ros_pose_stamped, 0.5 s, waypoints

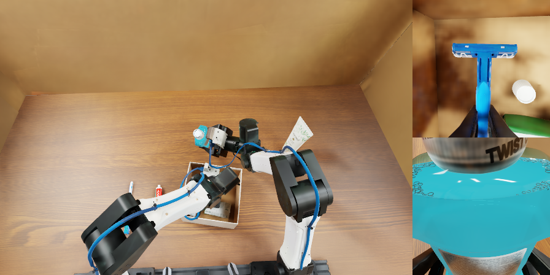R 449 -26 94, 43 84 -33, 87 -30 38, 66. L 253 -10 36, 32 8 -95, -19 -97 -14, 9. Camera 26 -2 854, 49 -3 -87, -5 -100 1
right_pose: {position: {x: 0.4489, y: -0.0256, z: 0.0939}, orientation: {x: -0.593, y: -0.559, z: -0.547, w: 0.193}}
right_gripper: {position: 0.0655}
left_pose: {position: {x: 0.2528, y: -0.0103, z: 0.0355}, orientation: {x: -0.981, y: 0.106, z: -0.155, w: 0.057}}
left_gripper: {position: 0.0093}

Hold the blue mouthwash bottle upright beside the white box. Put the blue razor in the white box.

right_pose: {position: {x: 0.4496, y: -0.0256, z: 0.0923}, orientation: {x: -0.594, y: -0.559, z: -0.545, w: 0.195}}
right_gripper: {position: 0.0250}
left_pose: {position: {x: 0.2534, y: -0.0105, z: 0.0371}, orientation: {x: -0.980, y: 0.106, z: -0.157, w: 0.056}}
left_gripper: {position: 0.0223}
